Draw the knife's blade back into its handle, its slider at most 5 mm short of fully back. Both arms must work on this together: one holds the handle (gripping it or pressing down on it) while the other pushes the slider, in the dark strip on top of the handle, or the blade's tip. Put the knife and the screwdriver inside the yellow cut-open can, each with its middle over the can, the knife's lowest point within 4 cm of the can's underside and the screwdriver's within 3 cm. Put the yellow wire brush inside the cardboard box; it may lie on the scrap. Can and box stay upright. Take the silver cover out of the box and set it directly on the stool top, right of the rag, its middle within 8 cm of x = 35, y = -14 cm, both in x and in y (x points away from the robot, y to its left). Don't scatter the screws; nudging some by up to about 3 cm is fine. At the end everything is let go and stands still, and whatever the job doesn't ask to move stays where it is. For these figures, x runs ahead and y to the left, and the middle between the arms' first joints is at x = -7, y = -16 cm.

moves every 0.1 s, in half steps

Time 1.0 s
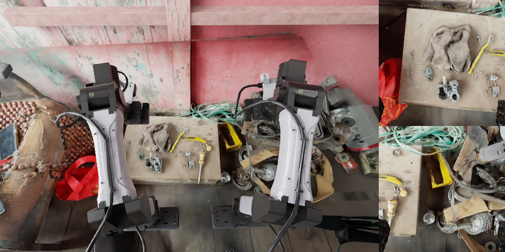C558 R562632351500588547600499502094 L455635348500590544600498503094

R487524506502488500494 L505524517498504498478
R474548512506478501494 L513548534497508495478
R470548513508474501500 L514556539497510493488
R460534520518468503493 L521560550499514492472
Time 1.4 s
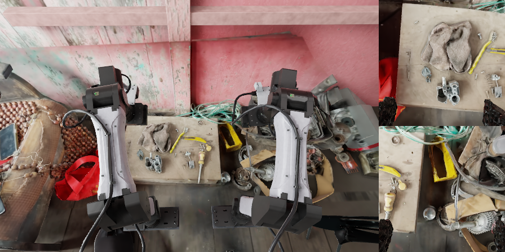C558 R561641351498591542600500506089 L455641350501591541600498502073

R457524528524464504493 L524558554502516490472
R453532527524462504500 L529562559504520490486
R451536529524460504494 L531568562502520488473
R449536530523458506494 L531568564504520488473
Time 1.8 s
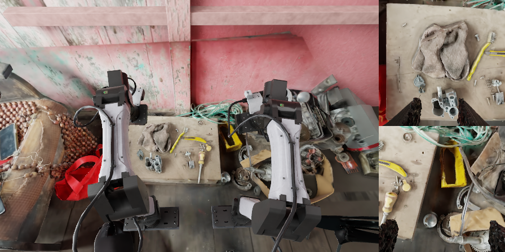C558 R556652353489589545597501523078 L458653358508592538600493496026

R449532530525458506500 L531566564504520488486
R446534534525454506493 L531562562504520488480
R442540533527452506493 L531560560504520488480
R449528530525458506500 L529546547504518490495
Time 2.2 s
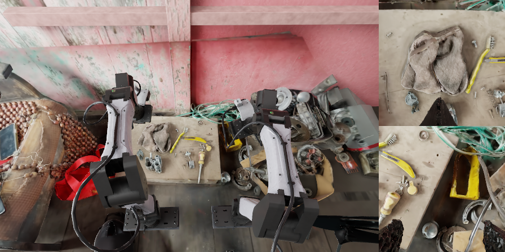C558 R550663355479587545592502540071 L460664366513592536599490490000

R449530530525456506493 L524528530503514492500
R446534534525454506493 L520510515505512493500
R449532530521458507500 L517502507503508494500
R447542530519458507494 L516504501501508494500
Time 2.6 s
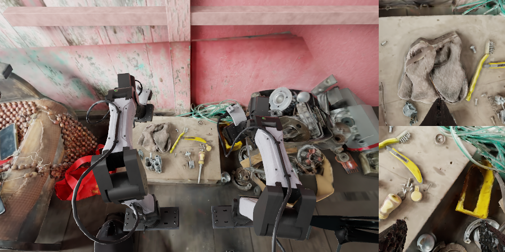C558 R545671358469583546583500556063 L461666369515591538599489487000

R444546532521454507494 L516504499499506494500
R449542526519460507500 L516504499499506494500
R447546526519458509493 L514504498499506496500
R445546530521454509493 L510506500
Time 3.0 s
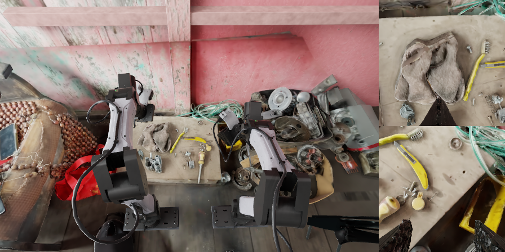C558 R539681361461581543572498569054 L462666369518591538598487485000

R447540526519458509500 L506504499
R446544524519458509493 L502504498
R448538522519460509493
R448538520517462509500
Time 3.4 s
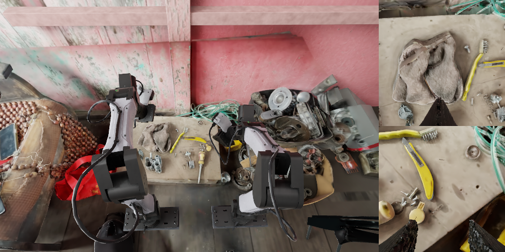C558 R534691364453579539559496580046 L463666369519591537598487484000

R457526516515468508500
R462518512515472510494
R464514511513474510494
R465516507509476509500
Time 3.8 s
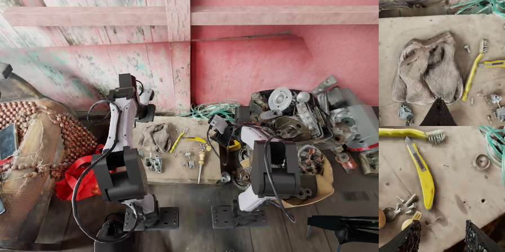C558 R531696366448577537551493586041 L463666369519591537598487484000

R467514503507478509500
R469510501507482509500
R471508502507482509500
R472508500505484509500
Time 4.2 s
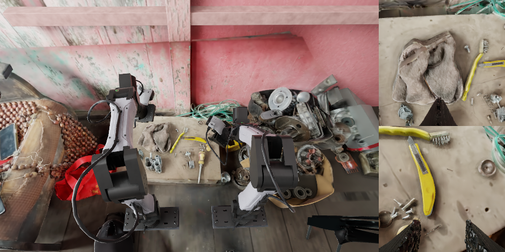C558 R529698367446576536546491588041 L463666369519591537598487484000

R472512498503484509500
R474508496503486509500
R476502496503488509500
R479498495503490509500
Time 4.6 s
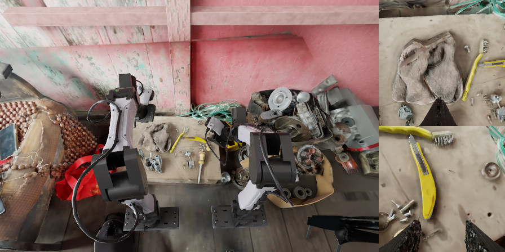C558 R528700368445575536543490590041 L463666369519591537598487484000

R479498493501490508500
R479498491499490508500
R481498491499492508500
R485498492499494508500
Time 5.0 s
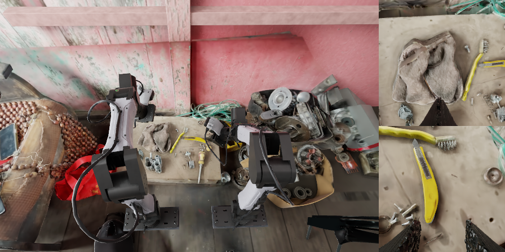C558 R527700367443574535541490590041 L463666369519591537598487484000

R491500494499496506500
R495500495
hold
hold
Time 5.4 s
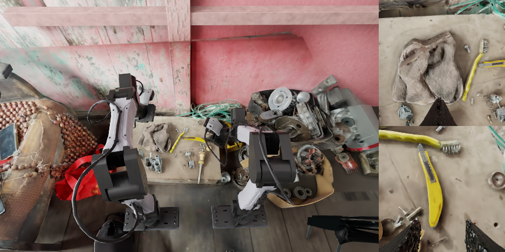C558 R525700367440573533540491591041 L463666369519591537598487484000

hold
hold
R483522505494494499493
R466544511488490498493
R457554517486486498494
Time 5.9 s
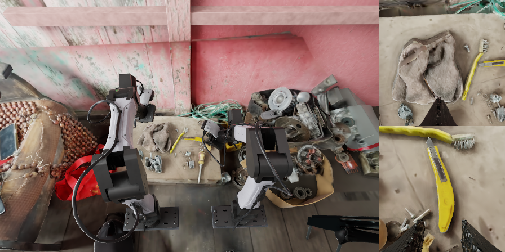C558 R523704365439575528538496593034 L463666369519591537598487484000

R457542532492486499500
R465524541498490500500
R468522537500490500500
R478514525500494498500
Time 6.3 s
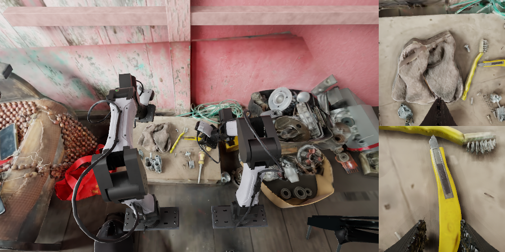C558 R516713367438576518530502595032 L463666369519591537598487484000

R487502518
R498494516
R501494516
R501494518502502498468
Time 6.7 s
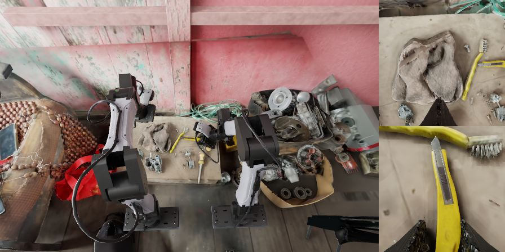C558 R515714367437576517529503596032 L463666369519591537598487484000

R501494516502502498468
R502494514500502498481
R502496511500502498481
R503500505498502498481
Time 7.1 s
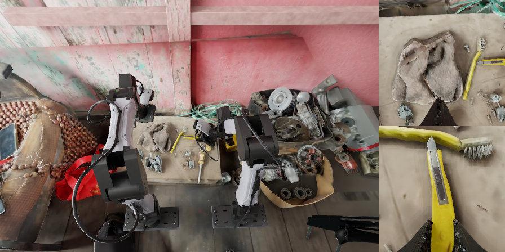C558 R514712370437576518529501596020 L463666369519591537598487484000

R502482498504500499490 L514520516499502496500
R502460498510500500490 L529542533495506491500
R502450500514500500490 L535548538496506489500
R497432506516502501490 L539550551500506486500
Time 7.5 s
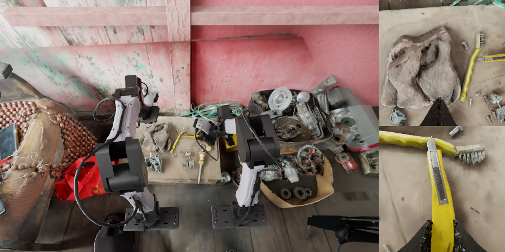C558 R514709371437575521529497596020 L466674371521593530597484481000

R495426507514502500490 L544542557505504483500
R493426507512504500490 L549544564505504481500
R486432522502510500490 L552548567503506478500
R484436540496514499490 L550542567503506478500
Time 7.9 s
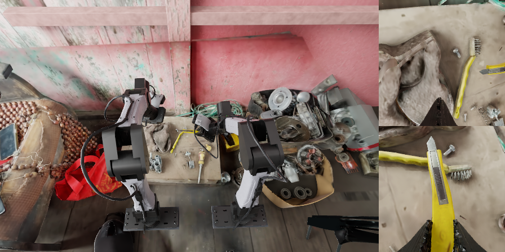C558 R513701374437574525529493595020 L473685377529593524595476479000

R482440548494516499490 L544526568507504479500
R486458536490514498490 L538508567513502482500
R493482519484514498490 L533498562515502484500
R496498510482512497490 L530494555512502486500
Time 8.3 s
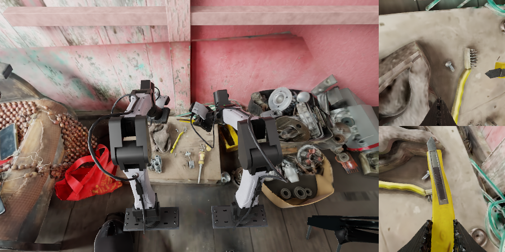C558 R509693381438574527534494594020 L478692382534591521593471477000

R497504506484510498490 L526494551510502485500
R497500506488510498490 L523492544510500487500
R497498508490508498490 L520490540510500487500
R497496508492508499490 L518490539510500489500
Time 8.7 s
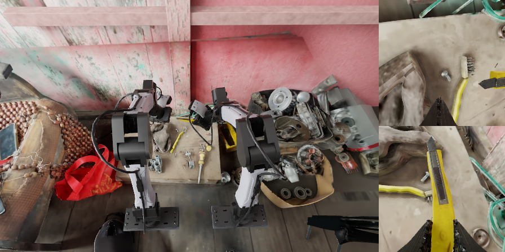C558 R509693382439575526537498593020 L480694384537591521592468476000

R498496510492506499490 L518490539510500489500
R499496508492506497490 L518490539510500489500
R499498508494506497490 L517488535510500489500
R500498502496506497490 L515484533510500489500
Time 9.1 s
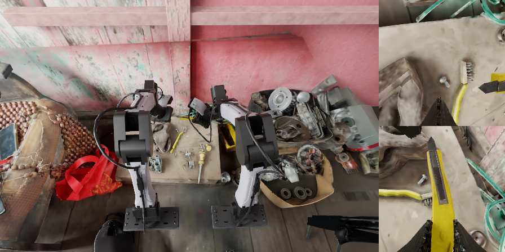C558 R508692384440576525538500592020 L481696386538590520591467476000

L511480530509500491500
L511480530511500492500
L510480528509500491500
L510482526509500493500
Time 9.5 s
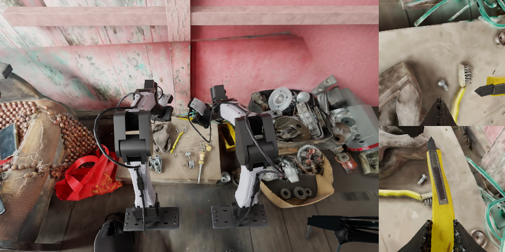C558 R508692384440576525540501592020 L482695387540589521591466475000

L508484524507498493500
L506490515505498497500
L503496507
hold
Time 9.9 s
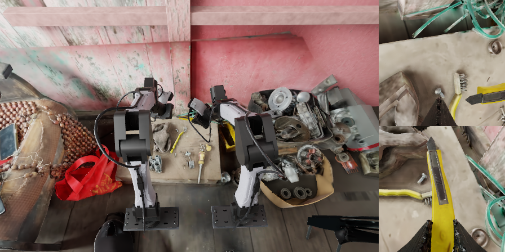C558 R508692384441577525540501591020 L482694390542588524590464475000

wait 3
L512502500500502500500
L524506500500506500500
L535506499
L535506497
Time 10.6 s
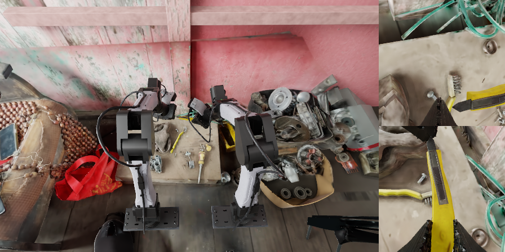C558 R508692384441577525541501591020 L486694390542588523589464473000

L520502499
L519500497
L523500496
L528500492
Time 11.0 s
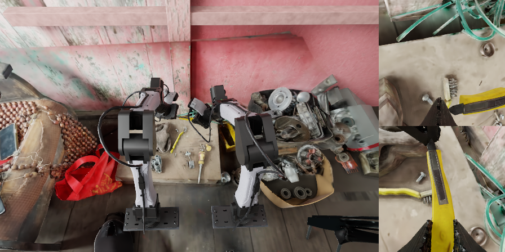C558 R509693384442577525541501591020 L488694390542588523590465474000

R496496499 L526500492
R496496499 L526500492
R496496499 L526498490
R496496499 L528498490
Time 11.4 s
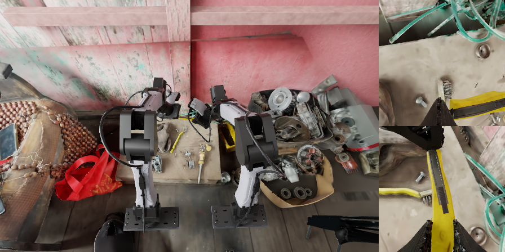C558 R509693384442577525541501591020 L490694390542588523590465474000

R496496499 L528498488
R496496499 L522498487
R496496499 L518498489
R496496499 L518498487
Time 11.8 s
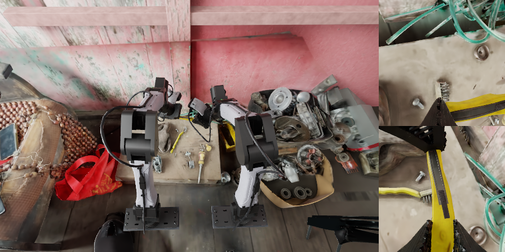C558 R509693384442578526541501591020 L492694390541588523590465474000

R496496499 L518498487
R496496499 L518498487
R496496499 L518498487
R496496499 L516496486
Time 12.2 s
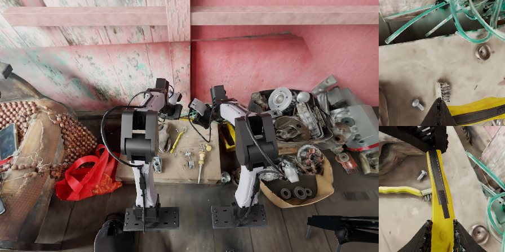C558 R509693383442578524541502591020 L492696390540588523590466474000

R495494503 L514492488
R493494505 L512488490
R495494507 L511486492
R495494507 L511486492
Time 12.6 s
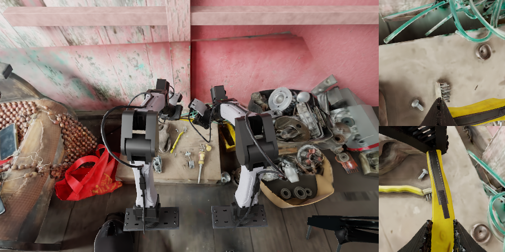C558 R509693383442578524541503591020 L492696390540589524590466474000

R495494507 L511488492
R495494505 L511488494
R495496507 L511488496
R495496505 L511490494
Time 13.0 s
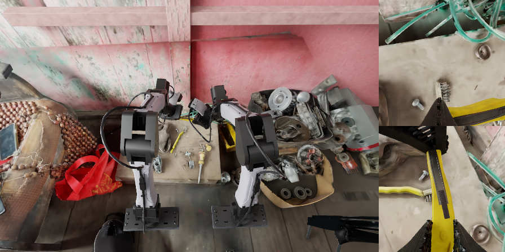C558 R509693383442578524541503591020 L492695390539589525591467474000

R497498506 L511492494
R497500506 L511494494499504496500
R497500506 L511494494499504496500
R497500506 L511496494499504496500
R497500506 L511496494499504496500
R497500506 L511496494
R497500506 L511496494499504496500
R497500506 L511496494
R497500506 L511496494
R497500506 L511496494
R524500500500502498490 L482502499499502496514
R551498496499506494490 L452508507499502496506
R558500493497508493490 L446510508
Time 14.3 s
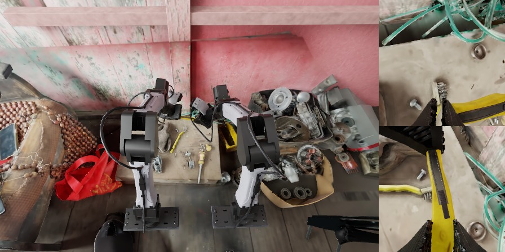C558 R511691384441577525541502591020 L493694389544587524588464471005

R556504489492516485490 L432492493499496504507
R557510483487522480490 L411474484502488514512
R562516479480528473490 L397456474505482521507
R564526480480528473490 L406470479504482523500
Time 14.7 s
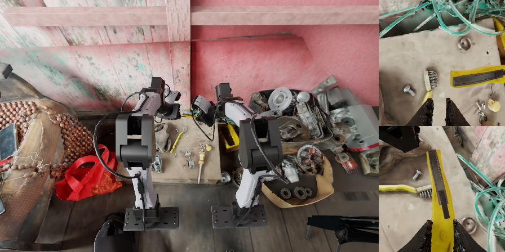C558 R513688384443577528544500590020 L492686385547585525587461469013

R567532476475532468490 L402476477502480527514
R570528479475536466490 L397488472498478528514
R574524477473538463490 L387482462497474532508
R568520480479534466490 L389488474497474532500
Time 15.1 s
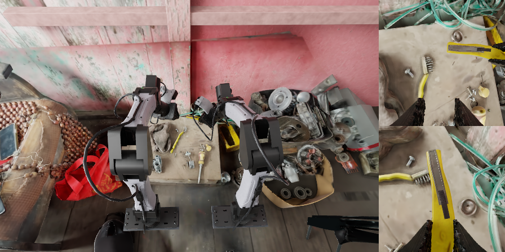C558 R518690383452583528553502584020 L488676379545585528588463471027

R566516482479534466490 L389484474499472534515
R566514482479536464490 L389484472496472536514
R570512481478538462490 L382478463496470538507
R566510482479532466490 L389488472497470534500
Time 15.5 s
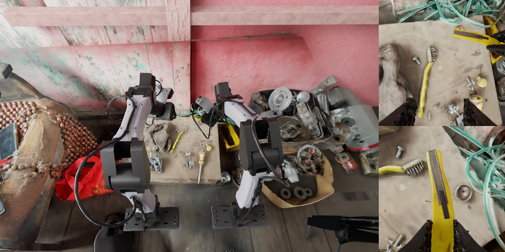C558 R520690383461588528562502578020 L484667373540586533591468473041

R568510480479534464490 L387484472497470534514
R570512479478536462490 L388484468494468536514
R573514475476538460490 L383476461494466538508
R569516474479532464490 L391482475495468534500
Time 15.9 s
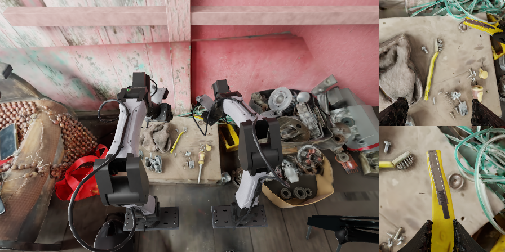C558 R523689383471591528570500571020 L480660366534587536593473477054

R573520473477534464490 L389474474497468534515
R575522471476534462490 L386466476499468534514
R577518474474538459490 L383450471500466536507
R571520475476532462490 L392456481503468535500
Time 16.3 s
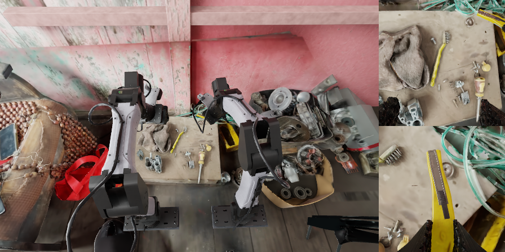C558 R526687383479594528576498564020 L475654360529588537595476482068

R573528471474532461490 L392454477502468537514
R576538465470534459490 L391458473498468536514
R581540464468538457490 L384448468498466536508
R574538467470532459490 L392458477499468534500
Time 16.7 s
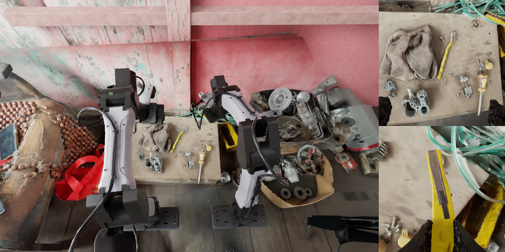C558 R529687383489596525583496555020 L470644354522588542597481488082

R580534466470534457490 L393458471499468534512
R586532465469536455490 L394458467496470536512
R589532463469536455490 L392456469498470536506
R599534461465540450490 L402470481497474534500
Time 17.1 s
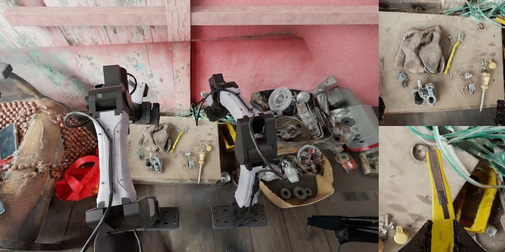C558 R533687383499598520589492545020 L466635349516588545599485493093

R608534458463542450490 L412490490495476532500
R606532458467538452490 L419504501493478529500
R602530457470528457490 L420508508494478527500
R600528459474522461490 L420506510496480528500
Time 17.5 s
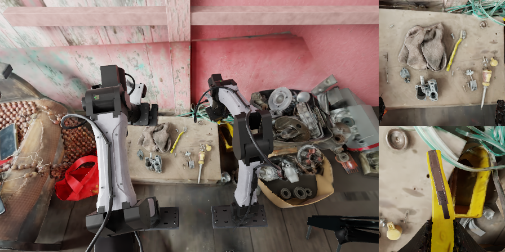C558 R538689382509599513593487535020 L465634347514588545599487494093

R597528465477518466490 L419504512496480528500
R590528468479514468490 L429504511496482526500
R584528467479512468490 L446506510497486522500
R582530466478510470490 L461510506495490517500
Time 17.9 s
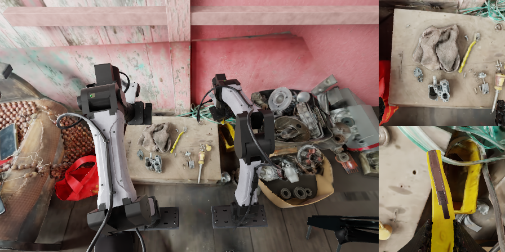C558 R542690383511599512594485532020 L458634347506589544600493499093

R580532466476508470490 L469506505498492514500
R580534466476508470490 L479502505498494510500
R574534465476508470490 L487500504501496506500
R568530466478506470490 L493498505
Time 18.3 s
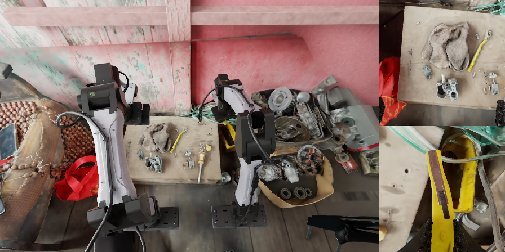C558 R545691383512599511594485530020 L456635347501590543600498502093

R564528466478504472490 L497496506
R564526466478504472490 L501498504
R564526466480506473490
R564526466480506473490
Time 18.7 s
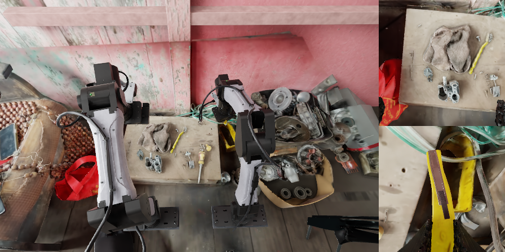C558 R545691383513599510594484530020 L455635348500590544600499502093

R558524467480504475490
R545516469483502477490
R531508472487500482490
R521502481492500487490
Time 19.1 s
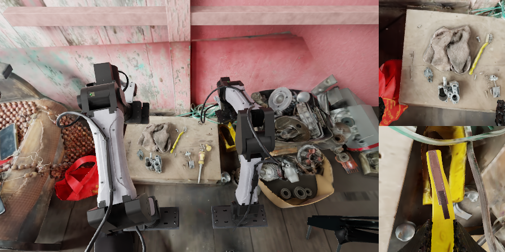C558 R551694380521598503593479530020 L455635348500590544600499502093

R514500488495500491490
R507500495
hold
hold
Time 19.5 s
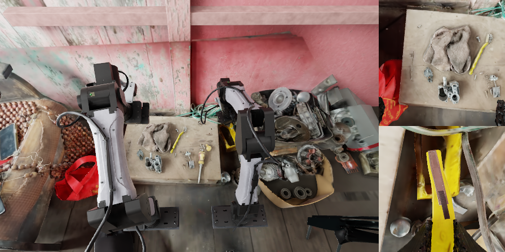C558 R553694379525597501592476530020 L455635348500590544600499502093

hold
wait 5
R499526506496502501490
R500552512492502501490
R501574518488502502490
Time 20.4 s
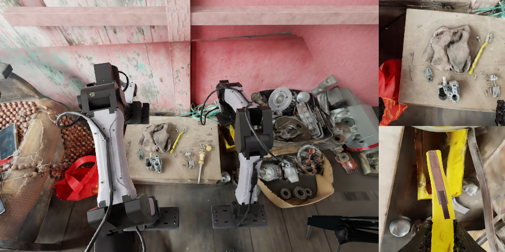C558 R553697378525597498592477531020 L455635348500590544600499502093

R502580529491502503490
R501564543497502504490
R500550553505504505490
R498526550510502504490
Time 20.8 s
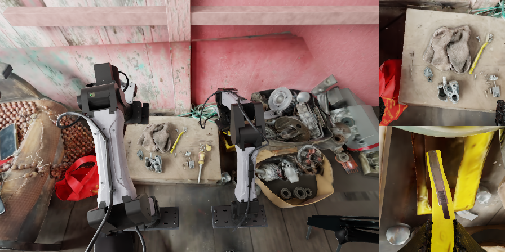C558 R554712378526595486592480533020 L455635348500590544600499503093

R497522546510502504490
R497520542507502505490
R499524542507502505490
R498518536507502505490
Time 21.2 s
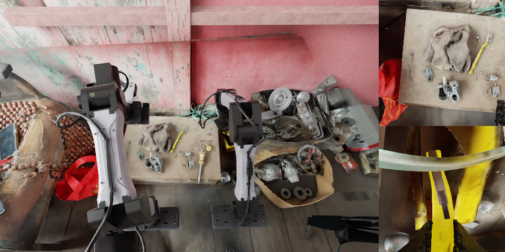C558 R555716380526595485592480533020 L455635348500590544600499503093

R499514532508502503490
R496510536510502504490
R496510536510502504490
R497512534508502503490
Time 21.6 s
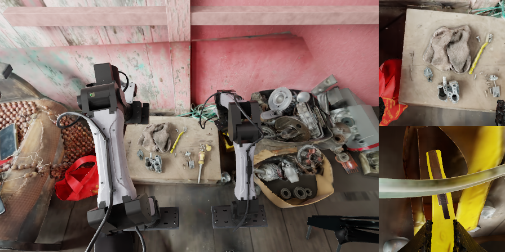C558 R555719381526595483592480533020 L455635348500590544600499503093

R497512534508502503490
R499512534507502505490
R500506528508502503490
R498500526508502503490
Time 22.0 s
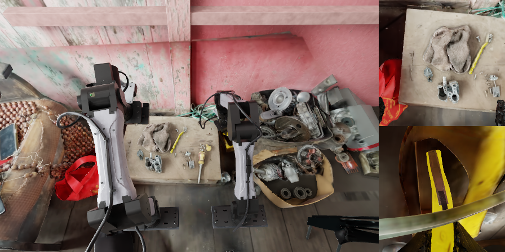C558 R555722382526595483592480533020 L455635348500590544600499503093

R496496526510502504490
R496496526510502504490
R496496526510502504514
R496496526510502504513
R497498522508502503512
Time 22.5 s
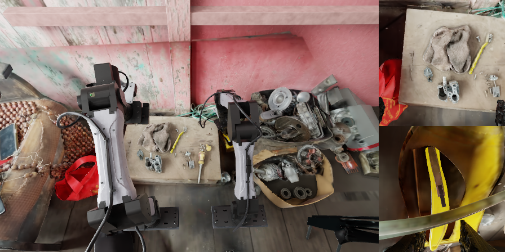C558 R555722384526595485593480532031 L455635348500590544600499503093

R498500516505502505500
R497504506
R498504502
R496502499
